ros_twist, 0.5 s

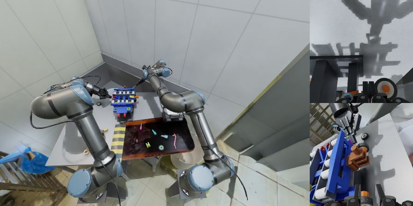R 775 70 173, -32 79 -53, 86 0 -52, 24. L 683 318 103, 1 -74 -68, 100 1 0, 4. Camera -92 -51 951, 63 -4 -77, -4 -100 2

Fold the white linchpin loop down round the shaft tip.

right_twist: {linear: {x: 0.000, y: 0.000, z: 0.000}, angular: {x: 0.00, y: 0.00, z: 0.00}}
right_gripper: {position: 0.024}
left_twist: {linear: {x: -0.002, y: -0.025, z: -0.028}, angular: {x: 0.00, y: 0.00, z: 0.00}}
left_gripper: {position: 0.004}
